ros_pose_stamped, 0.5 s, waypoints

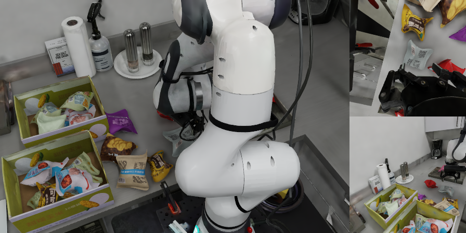R 410 -73 109, 2 6 -100, 94 35 4, 87. Camera -301 267 1103, 59 -25 -76, -40 -92 -1
pose: {position: {x: 0.4103, y: -0.0734, z: 0.1085}, orientation: {x: -0.571, y: -0.821, z: -0.029, w: 0.008}}
gripper: {position: 0.0874}

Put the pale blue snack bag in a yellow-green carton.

pose: {position: {x: 0.4203, y: -0.0847, z: 0.0949}, orientation: {x: -0.237, y: -0.964, z: -0.119, w: 0.003}}
gripper: {position: 0.0872}
